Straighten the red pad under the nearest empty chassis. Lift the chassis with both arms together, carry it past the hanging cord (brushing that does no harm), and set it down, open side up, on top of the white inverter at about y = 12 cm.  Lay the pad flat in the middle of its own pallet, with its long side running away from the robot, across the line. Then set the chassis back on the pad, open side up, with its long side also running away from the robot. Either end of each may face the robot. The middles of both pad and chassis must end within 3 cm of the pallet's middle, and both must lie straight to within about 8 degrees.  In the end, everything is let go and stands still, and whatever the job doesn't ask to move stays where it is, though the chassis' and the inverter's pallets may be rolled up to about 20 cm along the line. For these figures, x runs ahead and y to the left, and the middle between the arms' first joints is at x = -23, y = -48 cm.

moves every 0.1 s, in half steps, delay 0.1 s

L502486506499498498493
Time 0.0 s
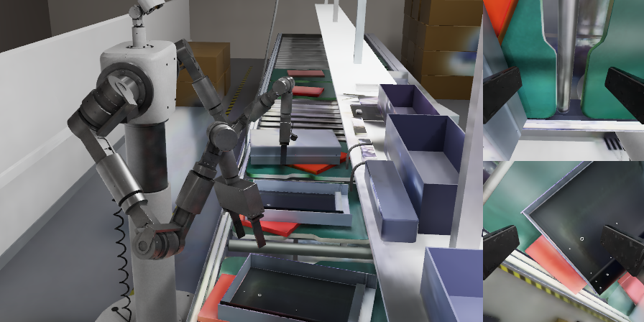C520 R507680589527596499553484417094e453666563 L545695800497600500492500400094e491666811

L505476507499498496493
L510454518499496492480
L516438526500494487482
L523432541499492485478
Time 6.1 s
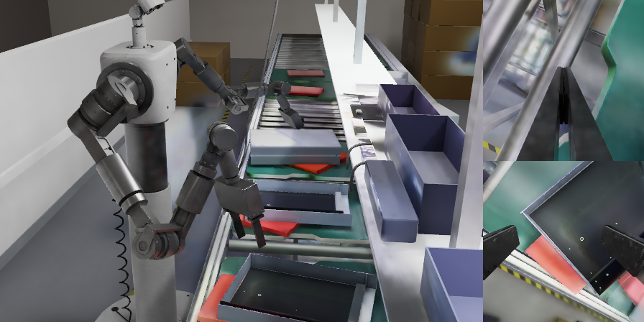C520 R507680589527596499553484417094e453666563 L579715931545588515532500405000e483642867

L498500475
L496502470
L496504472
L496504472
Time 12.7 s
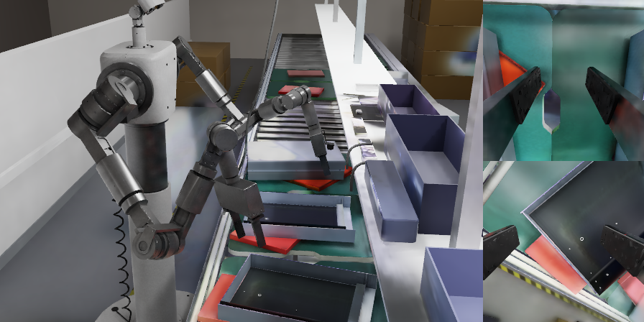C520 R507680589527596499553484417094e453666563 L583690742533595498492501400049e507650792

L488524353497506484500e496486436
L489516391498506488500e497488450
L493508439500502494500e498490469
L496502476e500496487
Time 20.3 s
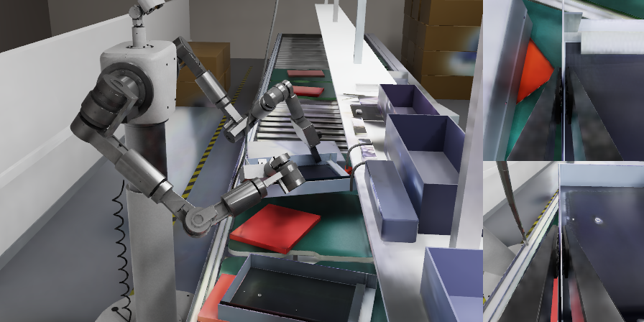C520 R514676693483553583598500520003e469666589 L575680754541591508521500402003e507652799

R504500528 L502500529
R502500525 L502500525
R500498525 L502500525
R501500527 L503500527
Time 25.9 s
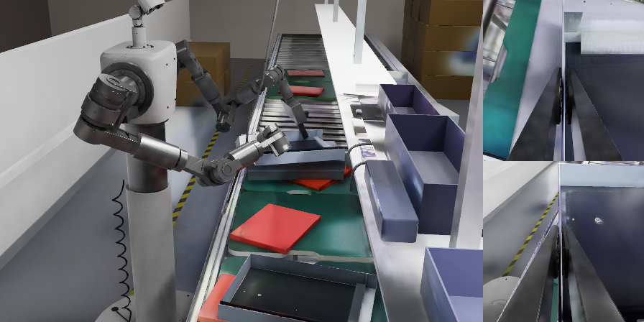C520 R510676770482553583598500521003e475653646 L571680831541591508521500402003e484654855

R485502524e501492510 L484502527
R488502519e504494505 L488500521
R489506517 L489506517e485510501
R490512519 L489512517e482514498
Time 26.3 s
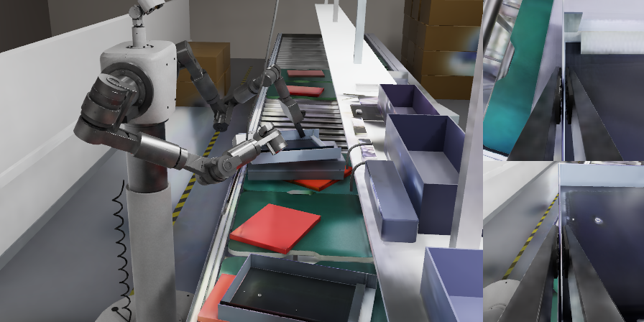C520 R507677775483553583598500520003e475652648 L568681836541591508521500402003e481655858

R493516511 L493516511
R497518503 L498518505
R498516501 L501516502
R500514500 L498514501
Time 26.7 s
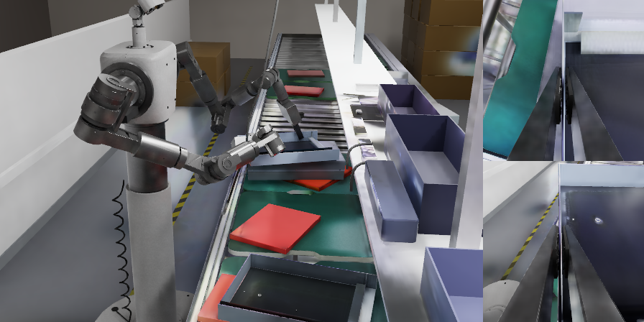C520 R506680776482553583598500521003e474652649 L567684838541591508521499402003e478657858

R500508500500498500538 L500508500502500499538
R500502500500498500538 L501502502502500499538
R500500500500500500522 L500500500500500500522
hold
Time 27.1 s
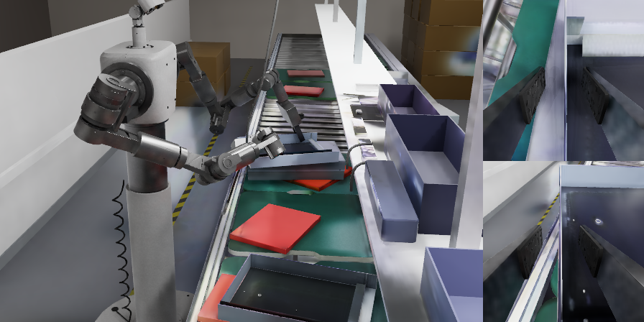C520 R506681776482553583598500522040e474652649 L567685838541591509521500402040e477658858

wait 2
R500488500 L500488500
R500474500 L500474500
R503456497 L501456496
R506444494 L499444490e534486484
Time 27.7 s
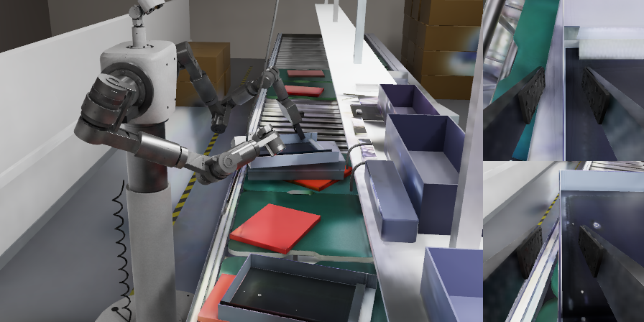C520 R506678776482553583598500521040e476651648 L567681838542590509521500402040e479656857

R520442478500500500511 L494440464500500500489e546490467
R532444463500500500511 L491442439500500500489
R530458466499500498508 L491456446500500500491
R522470473499500498505 L494468460499500498494
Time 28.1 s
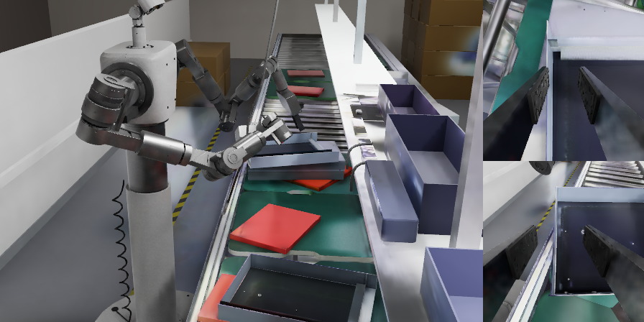C520 R511667771482554583598500521053e481647645 L565669830541591509521501402029e488654850

R510486486 L496486478e522532414
R503496497 L499500485e505506479
Le498492520
Le500492519
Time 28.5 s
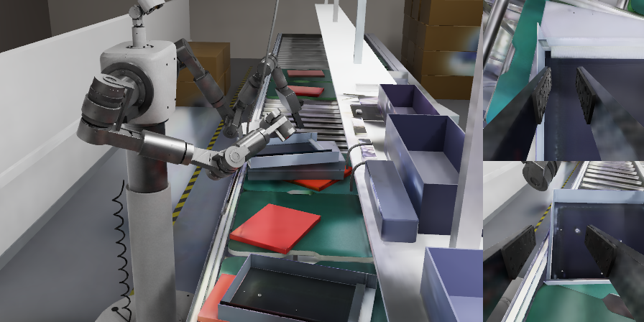C520 R513664768483554582598499521056e483645643 L565667826542590509521500402026e492659837

Le501492515
Le501492515
R507510483497500499500e500506489
R527536437490498491500e503516467
R553570373478496480500e506524439
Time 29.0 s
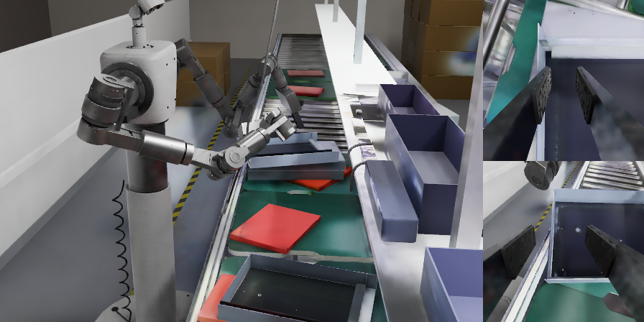C520 R514665766483555581598498522056e483646641 L565667827542590509521500402026e492658837

R572600309464496477500e505534411
R583616254453498476500e500538394
R581620208446502479500e493540377
R567614175442506485500e483540368
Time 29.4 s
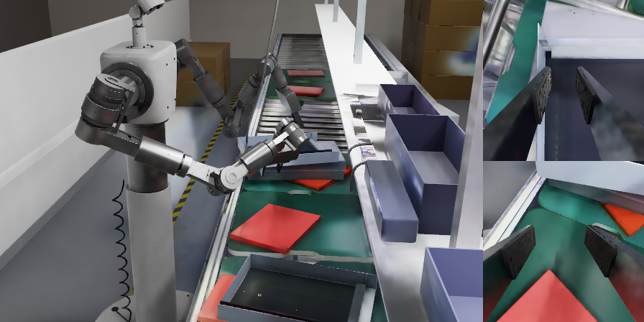C520 R528686722492578562596488527056e484653624 L565667827542590509521500402026e492658837

R534562303466504493500e487522422
R517548303465506498500e483518428
R507552232451508498500e474522403
R495546211450514503500e467520395
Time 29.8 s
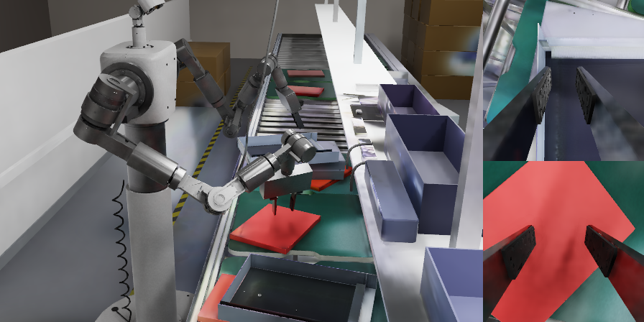C520 R536701670499594533596492528056e480658604 L565667826542590509521500402026e492658837

R482522281463512504500e472514421
R484510370478508504500e481508454
R491504450490504501500e491502482
R497502491
